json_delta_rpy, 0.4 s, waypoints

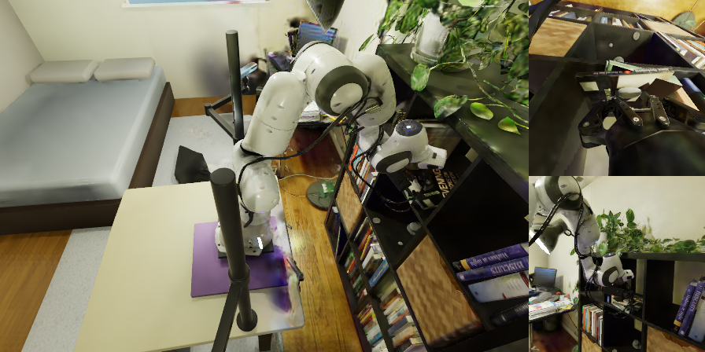R 647 67 415, 52 6 -85, -10 99 1, 53. Camera -35 -528 1156, 8 69 -72, 99 -12 0

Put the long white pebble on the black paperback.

{"arm": {"position": {"x": 2.6, "y": -1.7, "z": -1.8}, "rotation": {"roll": 0.0, "pitch": -0.1, "yaw": -0.5}, "grip": 0.14}}
